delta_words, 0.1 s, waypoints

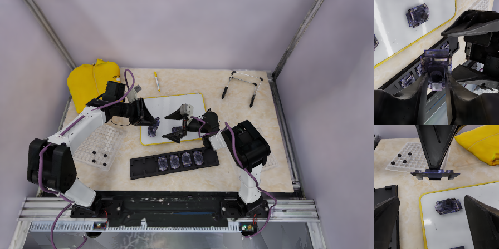R -75 789 401, -100 -7 6, 6 1 100, 86. L -134 770 414, 73 64 24, 66 -75 -5, 22. Camera 931, 2 89 46, 100 -2 0

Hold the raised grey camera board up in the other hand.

R up 1 cw 1 open 1 L left 2 near 3 tipaway 0 close 22
